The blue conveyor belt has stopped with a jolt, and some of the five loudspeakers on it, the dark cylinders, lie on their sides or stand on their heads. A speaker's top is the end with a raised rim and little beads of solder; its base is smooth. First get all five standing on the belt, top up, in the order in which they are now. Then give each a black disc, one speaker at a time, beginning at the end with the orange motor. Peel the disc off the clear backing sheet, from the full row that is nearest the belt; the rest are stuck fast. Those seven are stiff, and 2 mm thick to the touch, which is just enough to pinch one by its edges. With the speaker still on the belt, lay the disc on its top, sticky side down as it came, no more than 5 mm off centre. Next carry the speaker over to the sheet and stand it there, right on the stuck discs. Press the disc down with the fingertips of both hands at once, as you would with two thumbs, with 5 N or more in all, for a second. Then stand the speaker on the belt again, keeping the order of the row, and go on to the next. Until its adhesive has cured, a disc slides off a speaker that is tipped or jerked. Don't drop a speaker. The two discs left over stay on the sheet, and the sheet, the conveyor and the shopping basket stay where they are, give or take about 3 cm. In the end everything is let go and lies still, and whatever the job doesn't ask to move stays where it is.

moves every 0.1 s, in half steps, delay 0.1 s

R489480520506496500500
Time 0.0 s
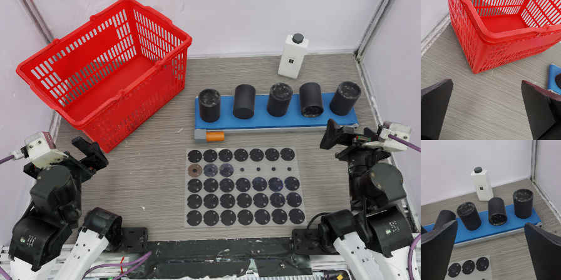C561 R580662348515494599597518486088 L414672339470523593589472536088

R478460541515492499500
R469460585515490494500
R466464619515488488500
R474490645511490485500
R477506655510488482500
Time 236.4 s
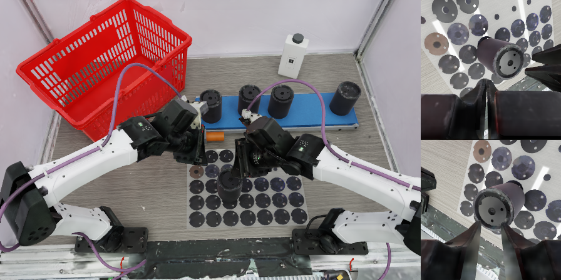C561 R515700337448578535585542532020 L495698344552580530585457469000

R488512498480518521488 L572552476484492486500
R486508497489510513495 L537540489489494496500
R485498501494506511500 L518526498494496498500
R484488505496504511500 L506514502497496497500
R481486506498502512500 L504512501
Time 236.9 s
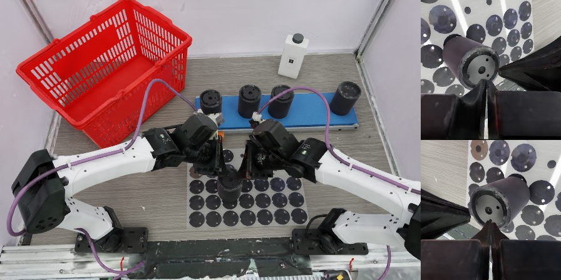C561 R516704337446578532584550518000 L506703339558578525581448475000

R483486507499502510500 L502512501
R483486507499502510500 L500514500
R485490506499502508500 L500512500
R490492505 L500508500
R492496504
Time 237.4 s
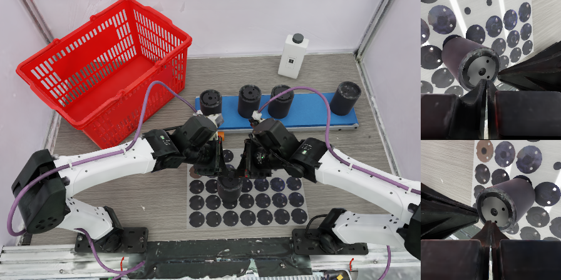C561 R515703337444576532583554517000 L507704339558577525581447476000

R497498501
hold
L498504499
hold
hold
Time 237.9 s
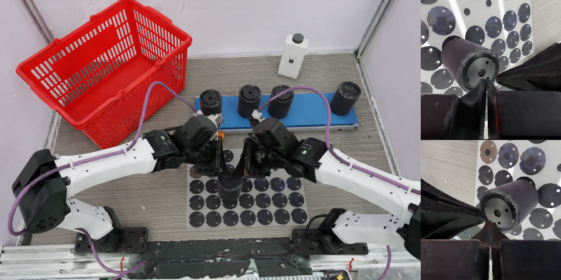C561 R514702337443575533582555517000 L507705339559577525581446476000

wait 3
R501510503497498495500 L499510502499500504500
R501522504494500492500 L499520504497502508500
R501528503492500491500 L499528504495502509500
R501526503492498491500 L499528504495502509500
R501520503494498494500 L499522504497502508500
R502518501496498494500 L499518504498502506500
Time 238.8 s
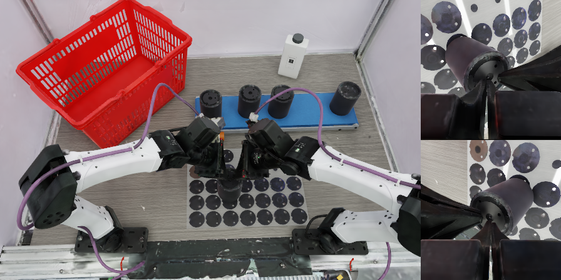C561 R514707337447580529585551514000 L507710339555581522583449478000

R505518497496498492500 L495516503498502506500
R508520496497498490500 L491520501499502510500
R513526494496498488500 L486526497498502512500
R516532491494498485500 L482532496497500516500
R518530489494498487500 L480532495497500516500
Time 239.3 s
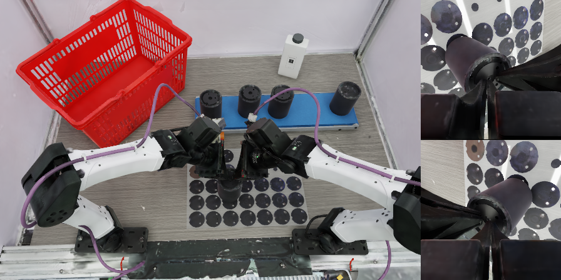C561 R514708338448581527585551513000 L507711339555581521583449479000

R518530489494498487500 L480532495497500516500
R518530489494498487500 L480532495497502516500
R518530489494498485500 L480532495497502516500
R518530489496498486500 L480532495497502516500
R518530489496498486500 L480532495497502516500
R518530489496498486500 L480532495499502516500
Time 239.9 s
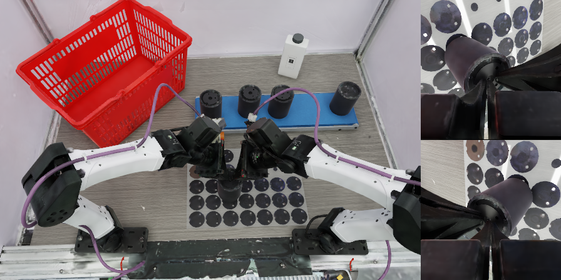C561 R514708338447581527585551513000 L507711339555581520583448479000

R518530489496500486500 L480532495499500516500
R520530492496500486500 L480532495499500516500
R520530492496500486500 L480532495499500516500
R520530492496500486500 L480532495499502516500
R520530492496500486500 L480532495499500516500
R520530492496500486500 L480532495499500516500
R520530492496500486500 L480532495499500516500
R520530492496500486500 L480532495499500516500
R520530492496500486500 L480532495499500516500
R520530492496500486500 L480532495499500516500
R520530492496500486500 L480532495499500516500
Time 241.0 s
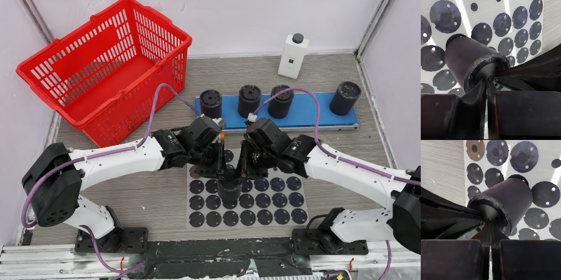C561 R514708338447581527585551513000 L507711339555581520583448479000

R520530492496500486500 L480532495499500516500
R520530492496500486500 L480532495499500516500
R520530492496500486500 L480532495499500516500
R520530492496500486500 L480532495499500516500
R520530492496500486500 L480532495499500516500
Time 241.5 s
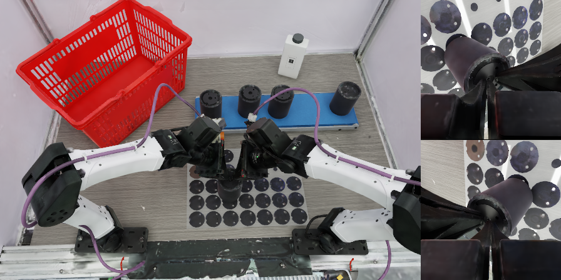C561 R514708338447581527585551513000 L507711339555581520583448479000

R499494502502500501500 L501494503503500499500
R480458510509500516500 L521458507508502484500
R487444508515500518500 L514446503508502482500
R496432507519500519500 L504436499512502483500
R505436510527494507519 L475434500512502489500
R511450512532488492519 L449436502511502498500
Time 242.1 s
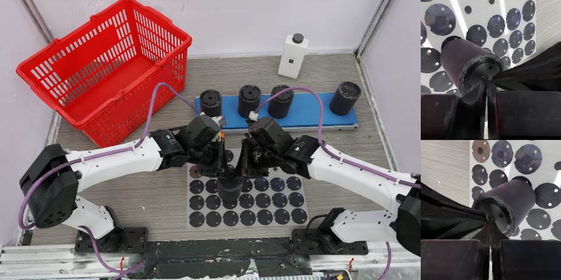C561 R514705338444577530583554515001 L508707339559578522580445477000

R507472511547468467540 L400464515516502520500
R499482508559452450529 L361490523522504541500
R490488503567440440540 L339500532526508561500
R487492506571438435531 L328498541527512575500
R490506503560446447536 L328486547524514584500
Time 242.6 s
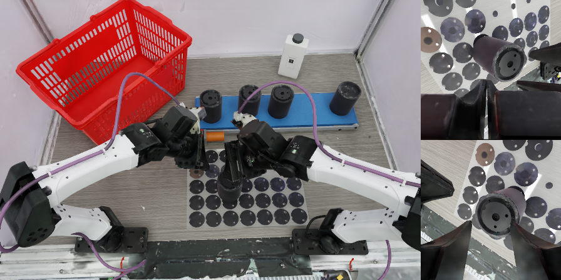C561 R511702337451578538583530547059 L490702344549582529587458474000

R492516499548454457521 L331470550524516586500
R501510504532472473511 L363472538519514570500
R503500510522484484500 L390480526511512554500
R502492511515494494500 L425488509505510535500
R501490511511496498500 L454484505505508523500
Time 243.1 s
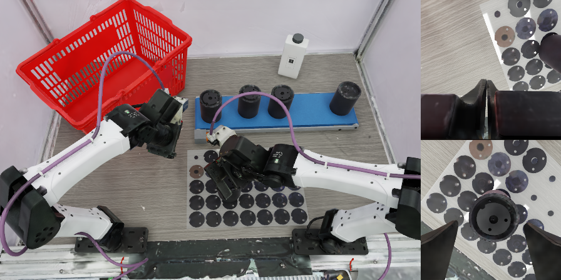C561 R510705336458580543572501569087 L468699352518591537594494467000

R498490506508498501500 L475482504506506515500
R498490506508498501500 L484480505505504510500
R497492503506498502500 L487480506506502508500
R495492503 L489480507506502506500
R496492501 L492482506504502506500
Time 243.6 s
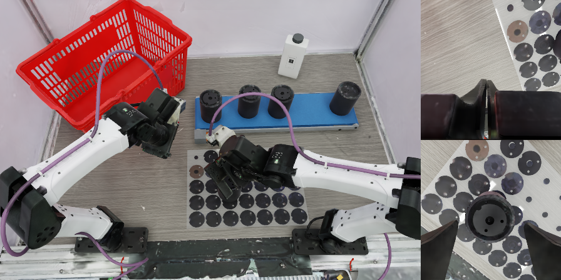C561 R510705337459579545572497570087 L464699352514592537593500465000

R497494501 L493490502
R498496499 L494496498
R500496500
hold
hold
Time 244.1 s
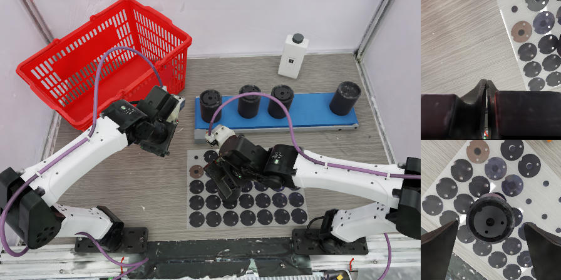C561 R510704337458578546571497570087 L463697353512592538593503464000

hold
hold
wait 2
R493510502501500503500
R484516505504500508500
R486530504502500507500
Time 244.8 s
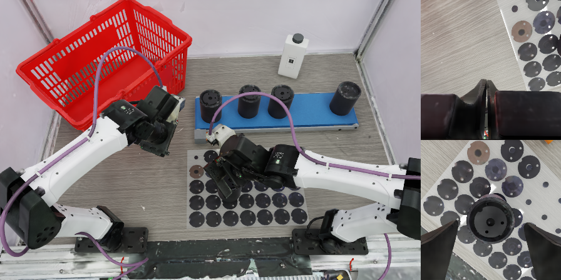C561 R509704337457577546571498570087 L463697353512592538593503464000

R491540501
R494542500
R496542501
R496544499499500497500
R499546497
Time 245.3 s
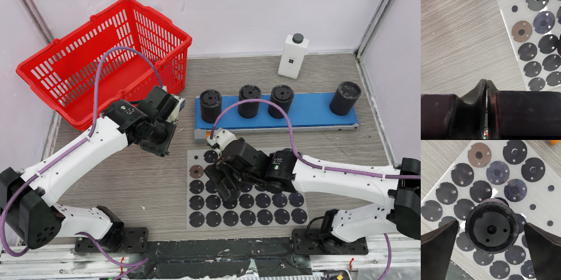C561 R509709337455575547571499570087 L463697353512592538593503464000

R501546498
R503546497497500495500
R506542496496500494500
R508540494496500492500
R506532494496500492500
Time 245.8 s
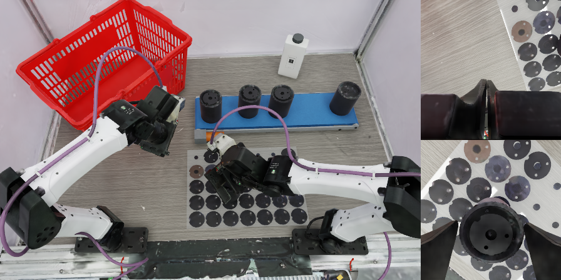C561 R509715337456576547571498570087 L463697353512592538593503464000

R506526496497500495500
R503520497497500495489
R503518497497500495489
R503518497497500495492
R504518495
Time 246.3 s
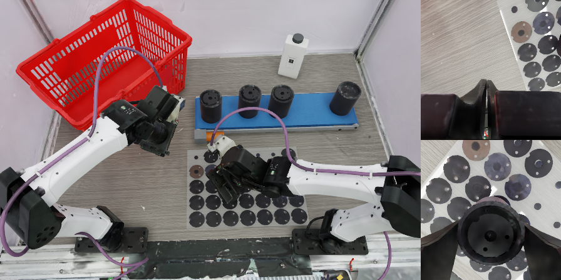C561 R509716337456577547571498570077 L463697353512592538593503464000

R503516497
R503510497
R503504499499502497485
R503502499500502500485
R502500501500502500489
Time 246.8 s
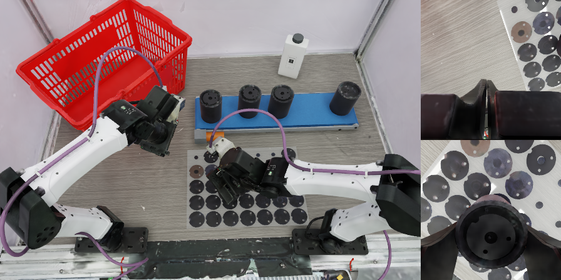C561 R510718337458578546571497570072 L463697353512592538593503464000

R502500501500502500490
R502500501500500500490
hold
R504490499
R507480498501500503490
R511458499
R515436501500500500490
R533424526499506502490
R545412553503512505490
R564414585506518508490
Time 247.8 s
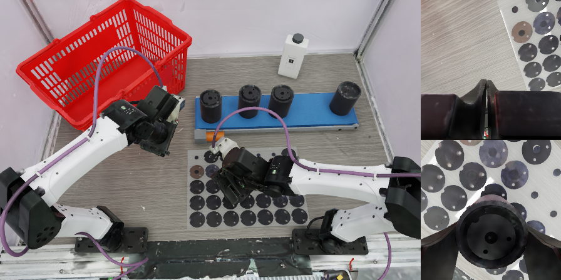C561 R514715336462581545572496569072 L463697353512592538593503464000

R578424594506520508490
R586438595506518506490
R589444593506516506490
R589442591508512507490
R589438593510510508490
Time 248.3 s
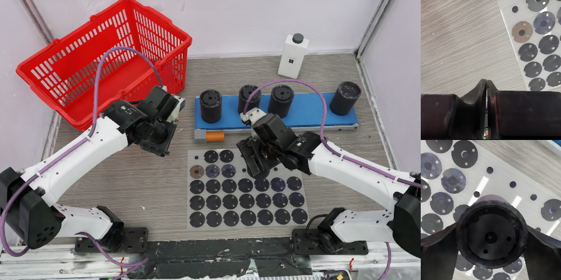C561 R534711353473582551585495552072 L463697353512592538593503464000

R588432595514510509490
R589430598516510510490
R590434602515510507490
R591440607513512504490
R590444615513512504490
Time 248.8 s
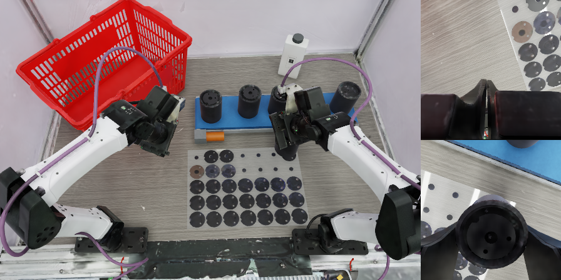C561 R557706370483581556594495535072 L463697353512592538593503464000

R588444621515514505490
R580442633519516506490
R571442645523518508490
R558444659527518509490
R550446669531520508490
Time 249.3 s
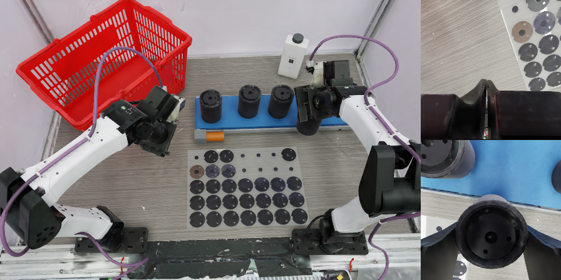C561 R575705389493582557598495518072 L463697353512592538593503464000

R534456655531518508490
R522464636533514509490
R510482588525510506490
R507496553520506505490
R506494527511504504490
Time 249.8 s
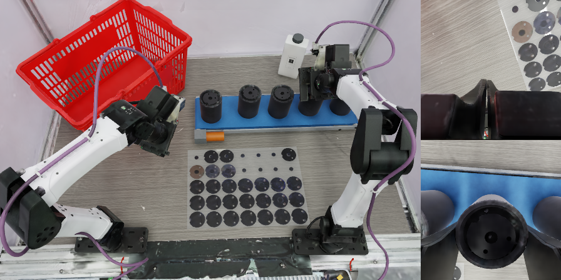C561 R580710408497579561599497510072 L463697353512592538593503464000

R504498512505502504490
R504504501
R504508493499502504490
R504506495
R506504496
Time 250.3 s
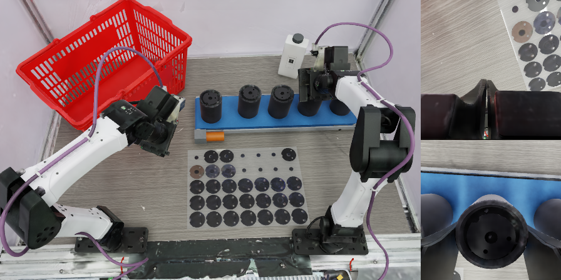C561 R580712409497579562600497509072 L463697353512592538593503464000

R504504495
R506504496
R506504496
R504506495
R504506495
R504504495
R503504497
R503504497
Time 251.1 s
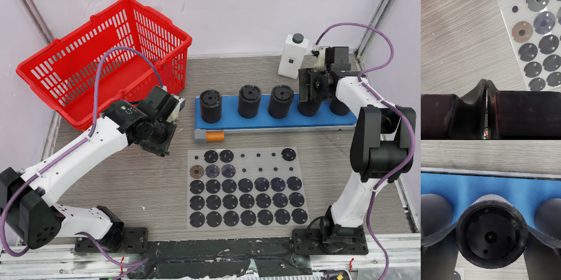C561 R580712409497578562600498508072 L463697353512592538593503464000

R503504497
R503504497
R503504497
R501504496
R501504496
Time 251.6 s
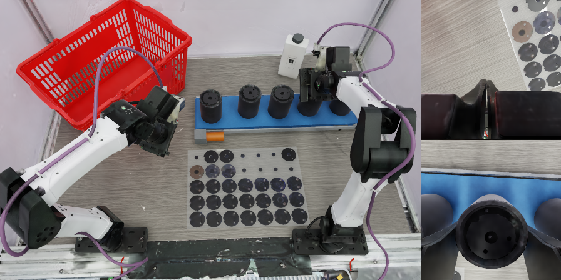C561 R580711409496578562600499508072 L463697353512592538593503464000

R501504496
R501504496
R501504496498500499516 L527504509506504494500
R501504496498500499516 L551506517512508489500
R501502498500500500514 L595522511516522484500
R497492508 L632534504517534482500
R494472506 L658552494514544484500
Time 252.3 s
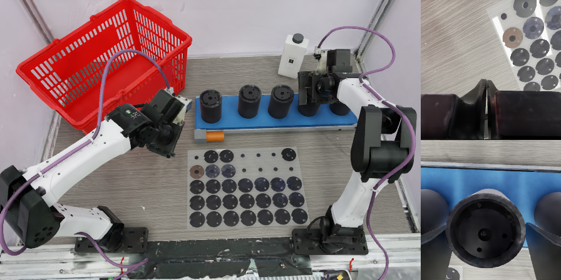C561 R581714407497580560600499507087 L470699353519589541590501457000

R493456502 L670562490513550486500
R493418502509498499500 L673562487516554484500
R492378506513498498500 L677558484517560482500
R493352508520496498500 L672556484518562483500
R492342506526494498500 L670556486518564483500
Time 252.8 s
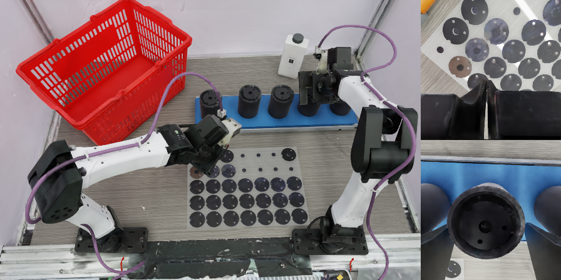C561 R582710406497582558600499507087 L500712347536586536571499430000

R481374468528488499500 L632560492517550487500
R469410437528482497500 L599556500513538487500
R445466414526478498492 L558542505508522494500
R421508408528474499492 L523542501501512504500
R399540426529470501483 L508530501500506506500
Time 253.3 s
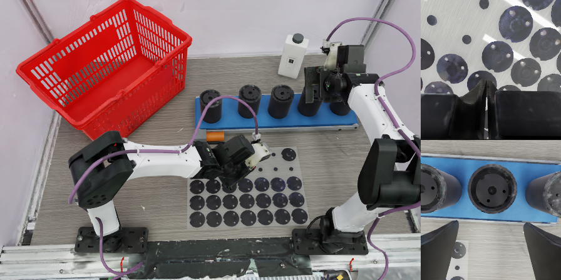C561 R579697395496575566599497510083 L516727343545585528551501414000

R391554440532472505488 L506520502501504504500
R400554447535476508483 L508508503
R409552446537480510490 L507504504
R436548464528486510493 L507504504
R459546484519492506500 L507504504
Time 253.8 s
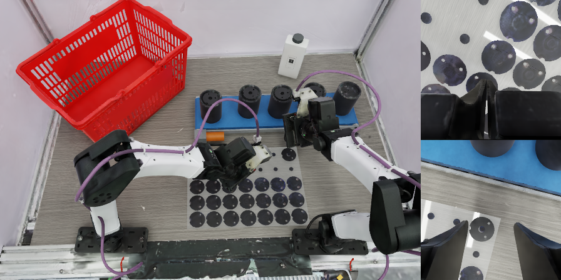C561 R561718373483572567596497528060 L516729343544586527551502414000

R480540502506498502500 L507504504
R492542499494500498500 L507504504
R490524503 L507500504
R492504506 L508496503
R488490511508498503500 L508494503
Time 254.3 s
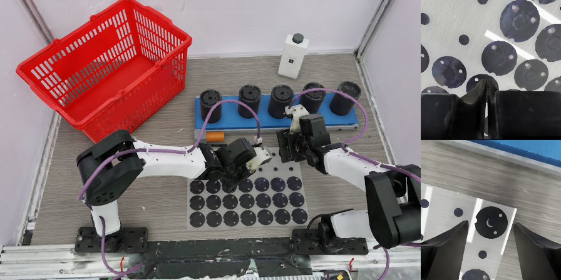C561 R560729368483575563596498529060 L516731343543586527550503413000

R488486511508498503500 L505492504
R488486511508498503500 L505492504
R488486511508498503500 L505494504
R490488511508498503500 L506494502
R492488510508498503500 L502496501
R497490508
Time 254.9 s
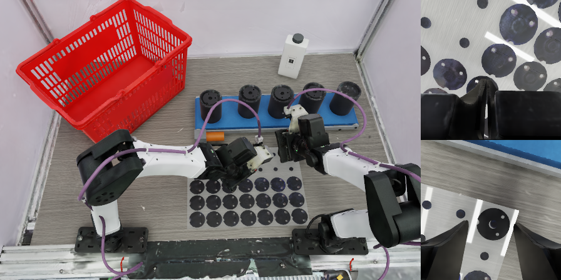C561 R559728369482575564595498530060 L517730344544586528549503413000

R499494504
hold
hold
hold
hold
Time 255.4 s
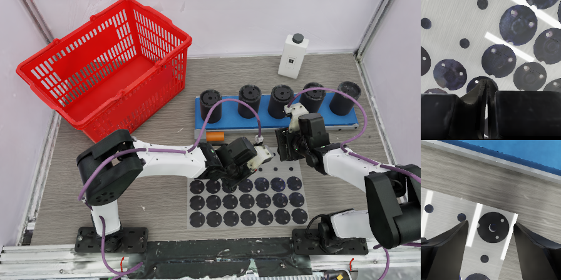C561 R559727370481573566595498530060 L517730344544586528549503413000

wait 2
R504510495494500498500 L497512497497500503500
R509520492489500496500 L493524496496500507500
R508528490486500497500 L491532495495500509500
R508534488484500497500 L490538492494502511500
R507534485484500497500 L488534492494502511500
R507530485484500497500 L486526491495500509500
R506522487488500498500 L487518494496500507500
R506518489491500497500 L489516494496500507500
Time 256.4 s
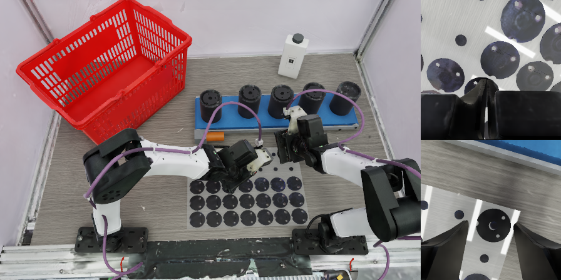C561 R559731368482576562595498530060 L516734343541588526549503413000

R506514489491500497500 L489516494496500507500
R506514489491500497500 L490516492496500507500
R506514489491500497500 L490516492496502507500
R505514491491500497500 L490516492496500507500
R505512491492500497500 L490516492496500507500
R503506497 L488514492496500505500
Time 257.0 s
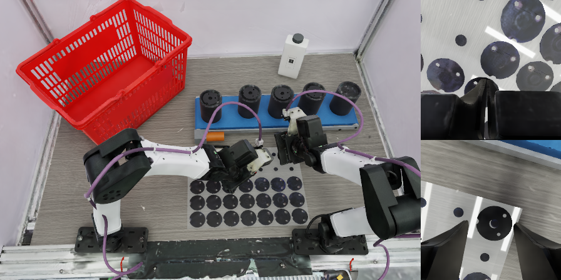C561 R559732367483578561595498530060 L516734343540588526549503413000

R503504497 L487514494496500505500
R503504497 L487514494496500505500
R503504499 L488514492496500505500
R503504499 L488514492496500505500
R503504497 L488514492496500505500
R503504497 L487514494
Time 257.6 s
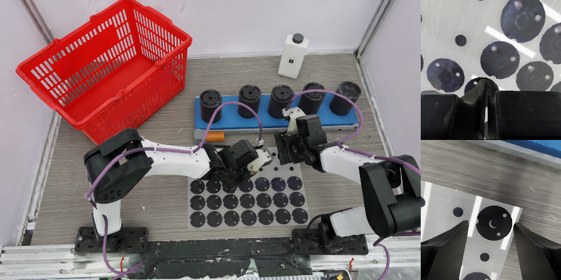C561 R559732368483578560595498530059 L516734343540588526549503413000

R501504496 L488514492496500505500
R501504496 L488514492496500505500
R501504496 L488512492496500505500
R501504496 L487514494496500505500
R501504496498500499480 L487514494496500505500
R501504496498500499480 L488514492496500505500
R501504496497500501485 L488514492496500505500
R499504496497500501494 L488514492496500505500
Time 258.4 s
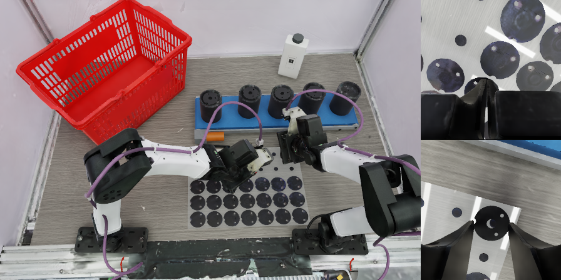C561 R560732368483578560595498530045 L516734343540588526549503413000

R499504496497500501494 L487514494496500505500
R499504496498500499494 L488514492496500505500
R497490501504500501504 L488514492496500505500
R497476509510500501500 L488514492496500505500
R495454509516500503500 L487514494496500505500
R494432511520498505500 L487514494496500505500
R504398518519500506500 L488512492496500505500
R513372530519500506500 L488514492496500505500
R544354557517506506500 L499498497500500500500
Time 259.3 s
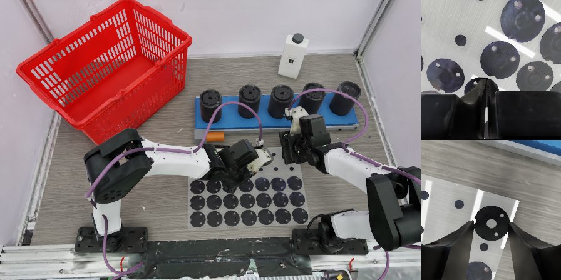C561 R561727366483578560596498529045 L516734343540588526549503413000

R567350576518510504500 L509484505504500495500
R591362581514512503500 L509462505505500491500
R598378578511512499500 L509442505506498487500
R600390578507512498500 L493414508506492489500
R597390581507512498500 L478388509505486491500
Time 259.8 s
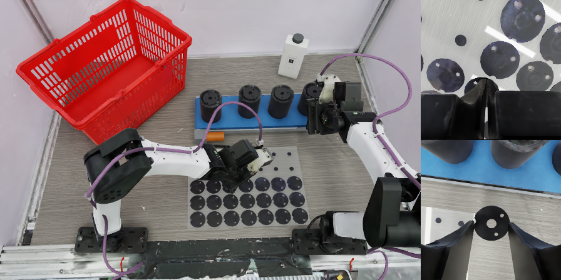C561 R579705379492576564599498515045 L516734343540588525549503413000

R597390594509512499500 L438370521503468491500
R598392603509512499500 L406364534505450491500
R596414615511510498500 L373372544502436494500
R592430620514510496500 L345392545499430502500
R570462606518506496500 L330414535496432507500
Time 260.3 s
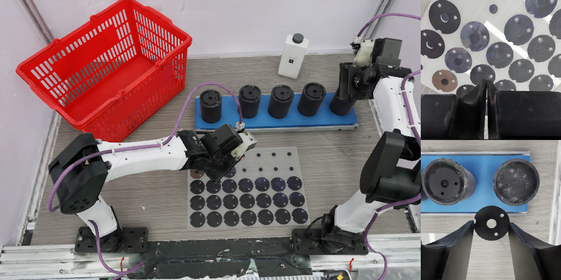C561 R601692398501578563600498502045 L502716345535589530565500424000

R549480593523504495500 L322424526494434513500
R520498553518500496500 L330426521494438511500
R505500535518498496500 L341424520497442509500
R500484530520498496500 L381430521503456505500
R500478525520498496500 L418430525509466499500
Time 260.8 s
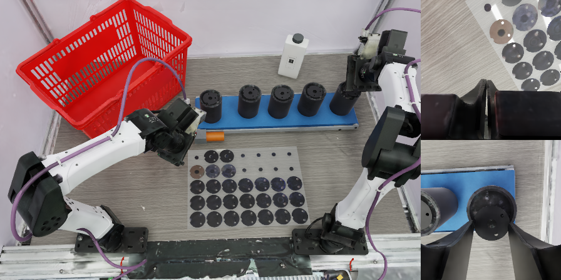C561 R608698406502580560600499498045 L471705350515593532588501453000

R501466528521498494500 L459442520514480496500
R502460532523498495500 L482452517515488494500
R500460530521498494500 L490458516516492495500
R501462528521498494500 L496460518517494493500
R500464525518498496500 L497458520520494492500
